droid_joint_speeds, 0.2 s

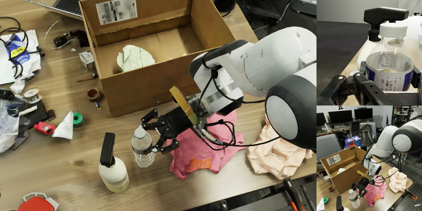R joints 12 38 -2 -120 82 95 22, 431 339 175, -28 95 -13, 96 28 -3, 60. Camera 92 371 997, 48 -12 -87, -25 -97 0

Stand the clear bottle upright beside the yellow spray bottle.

[-0.01, 0.10, 0.00, 0.04, 0.03, 0.00, -0.06, 0.76]
